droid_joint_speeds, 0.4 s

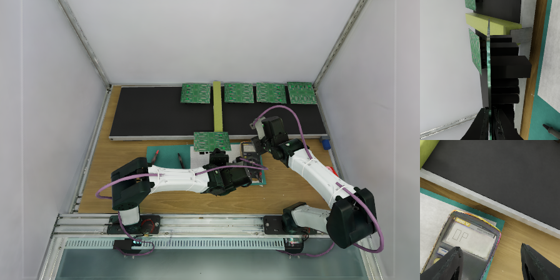R joints 23 69 47 -28 8 -7, 313 -196 153, 64 12 -76, 39 -90 19, 45. L joints -75 103 69 -31 -66 30, 246 -19 163, 92 7 -38, -38 2 -93, 2. Camera -164 7 950, 51 0 -86, 0 -100 0

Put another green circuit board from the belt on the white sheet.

[-0.06, -0.29, -0.13, -0.18, -0.13, 0.21, 0.54, -0.09, 0.27, -0.05, 0.36, 0.00, -0.17, 1.00]
